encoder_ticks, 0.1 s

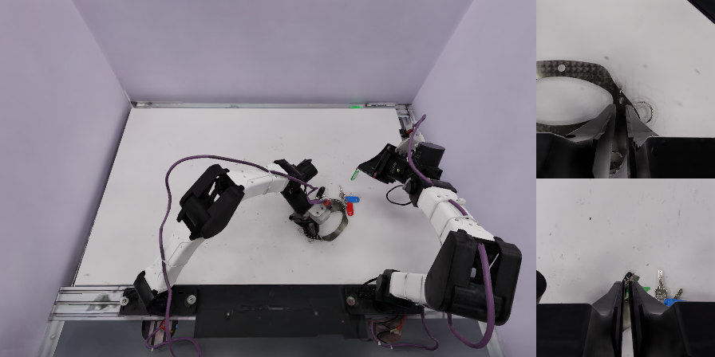R joints -14 76 42 -3 -36 18, 355 -281 155, 77 41 -48, 7 -81 -58, 3. L joints -51 136 101 -45 59 78, 197 -137 35, -62 -60 -51, -70 71 2, 13. Camera -110 11 854, 52 0 -86, 0 -100 0
1886,2914,2532,2017,1638,2258,3,1464,3597,3198,1532,2723,2939,13

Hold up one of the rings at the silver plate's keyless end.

1886,2914,2532,2017,1638,2258,0,1457,3601,3192,1550,2717,2925,12
